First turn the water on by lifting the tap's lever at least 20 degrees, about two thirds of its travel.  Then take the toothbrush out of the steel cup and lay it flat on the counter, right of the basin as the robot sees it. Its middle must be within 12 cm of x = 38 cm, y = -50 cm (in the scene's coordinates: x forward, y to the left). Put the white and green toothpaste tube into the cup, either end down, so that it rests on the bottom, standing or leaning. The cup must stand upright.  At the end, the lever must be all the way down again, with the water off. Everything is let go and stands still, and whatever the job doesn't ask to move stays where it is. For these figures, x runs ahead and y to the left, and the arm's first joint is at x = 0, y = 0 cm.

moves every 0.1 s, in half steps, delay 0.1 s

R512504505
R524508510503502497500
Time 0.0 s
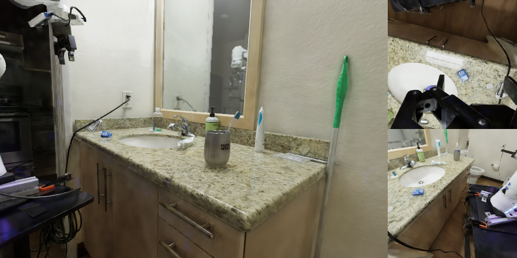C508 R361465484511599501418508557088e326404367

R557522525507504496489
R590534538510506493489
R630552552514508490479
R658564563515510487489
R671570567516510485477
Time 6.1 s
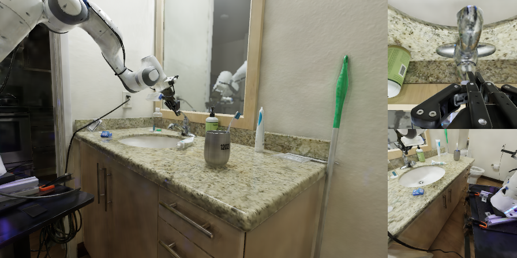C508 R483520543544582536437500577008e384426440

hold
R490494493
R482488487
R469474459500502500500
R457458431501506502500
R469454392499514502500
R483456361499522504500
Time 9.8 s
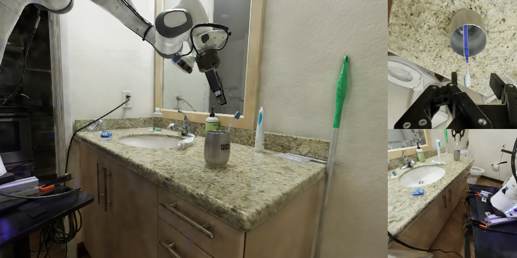C508 R528503412535593485528505596055e390416411

hold
hold
hold
hold
hold
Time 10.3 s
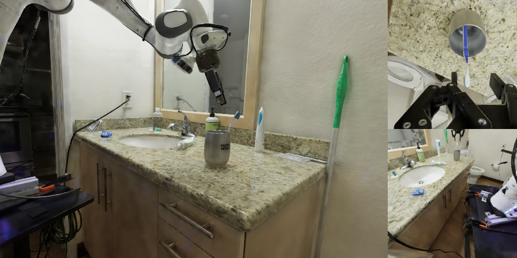C508 R528503412535592485528505596055e391416411

hold
R505514496
R515526494
R530556487502500499500
R545578483
R551580483
R552572487
R546550495
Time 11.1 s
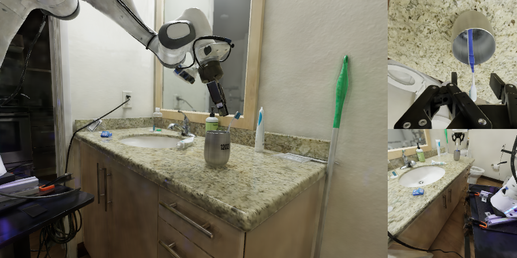C508 R531515409533593483530507595055e395420413

R538530502505496496500
R530512504505496496500
R524500505505494496500
R520496505505494496500
R516498506505494496500
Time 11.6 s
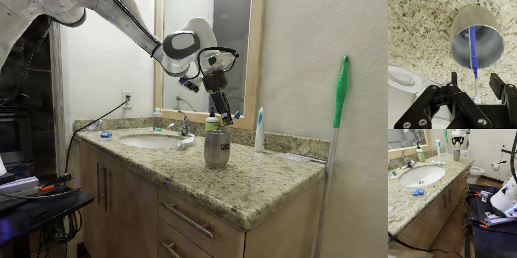C508 R534519409533593482531507595055e399424413

R514498504505494496460
R514500504506494498460
R513500502504496499460
R511500501501498498460
R507500502501498498468
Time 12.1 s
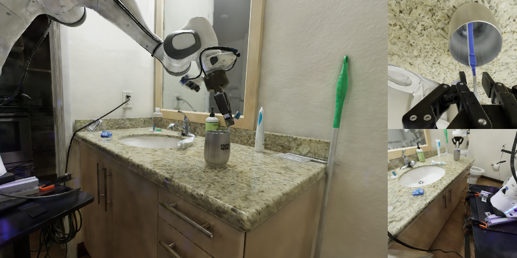C508 R535518409534593485529505596022e399425412

R503502503500498500478
R499502502500500500488
R498502501500500500495
R498502499500502500495
R498502499500502500495
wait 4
R496490499
R492478500
R490442501
R490406501
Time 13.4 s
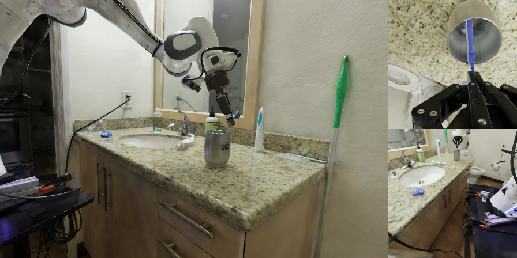C508 R536518409535592486528504596006e399424412

R487362499
R483332499
R475342499502504508495
R469366501503506512495
R451426504512516519495
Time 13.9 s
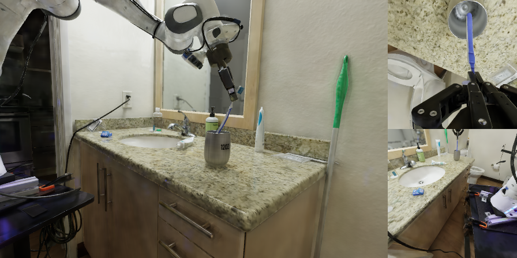C508 R536494410535593487531502595006e395420410

R440478507520524525495
R420528511531538535495
R406556513539548541495
R397568517544554544495
R391576519546556545495
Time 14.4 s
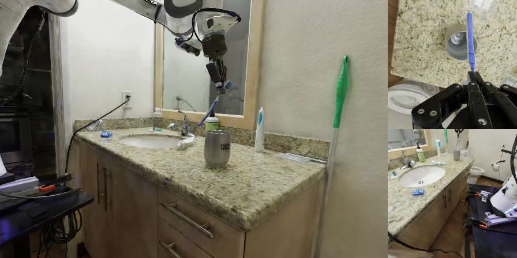C508 R523497413514599501551492585006e394418408

R386580523547556547495
R380580524547556549495
R379582527547556549495
R377582527547558549495
R379606527547556547495
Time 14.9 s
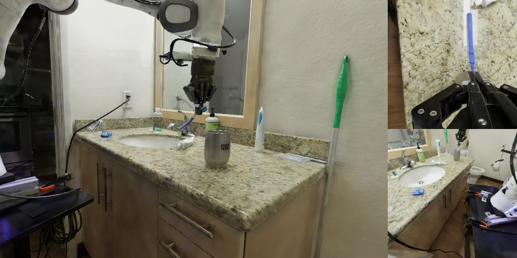C508 R505514417491595531580488559006e396419404

R381626526546554545495
R395636524539546541495
R412640519531540535495
R442616515519526522495
R464590512512516513495
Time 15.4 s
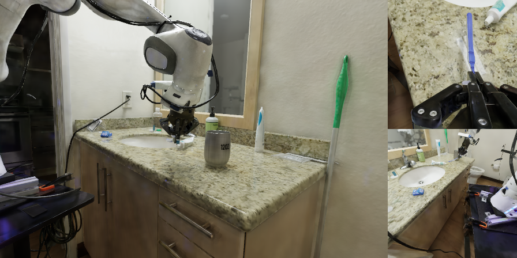C508 R488540420482581556595499532006e399422400

R482554509506508505495
R492526509
R495506506
R494496502
R494496500
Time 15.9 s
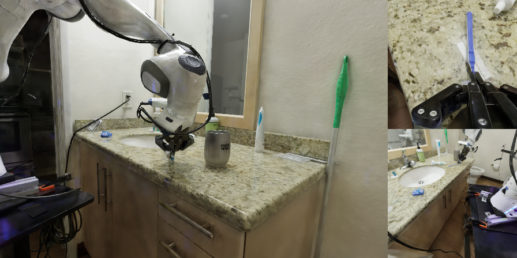C508 R486548421482579559596501528006e403426400

R494496500
R494496500
R494496500
R494496500
R494496500
R494494500
R494494500
